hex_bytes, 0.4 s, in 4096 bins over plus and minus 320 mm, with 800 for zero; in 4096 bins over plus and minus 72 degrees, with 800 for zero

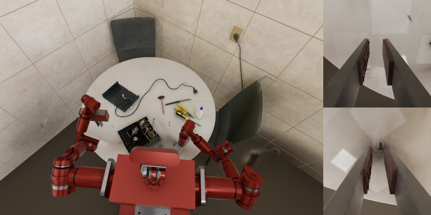R 142 1210 372, 0 100 0, 66 0 75, 14. L -390 1145 537, 1 100 -4, 100 -1 -9, 16. Camera 1225, 2 86 51, 100 -3 0

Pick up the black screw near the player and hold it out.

7FC7FF816800800800D9B8038078027F88077FFD8B
